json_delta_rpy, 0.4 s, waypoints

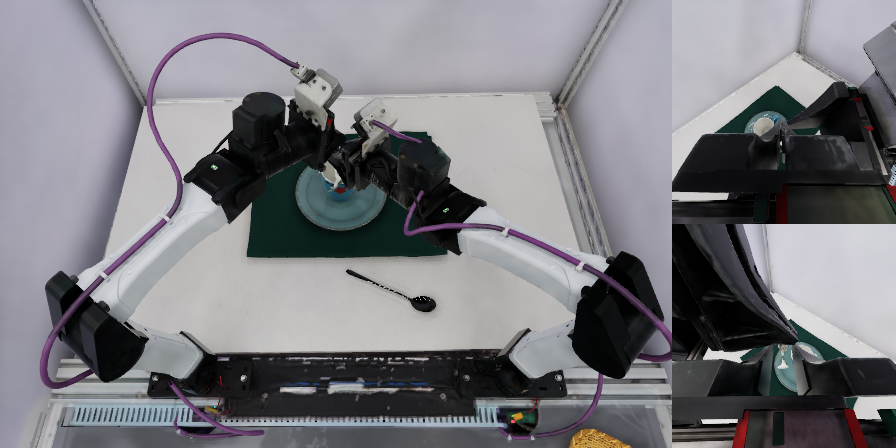R 337 25 311, 70 71 -7, 71 -70 0, 31. L 345 23 343, 68 -68 -29, -70 -71 2, 3. Camera -168 6 957, 48 3 -87, 0 -100 -3

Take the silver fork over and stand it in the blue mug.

{"right": {"position": {"x": -39.4, "y": -38.8, "z": -35.8}, "rotation": {"roll": -0.2, "pitch": 0.7, "yaw": -0.3}}, "left": {"position": {"x": 20.5, "y": -2.6, "z": -0.1}, "rotation": {"roll": 0.1, "pitch": -0.7, "yaw": 7.6}, "grip": 0.00}}
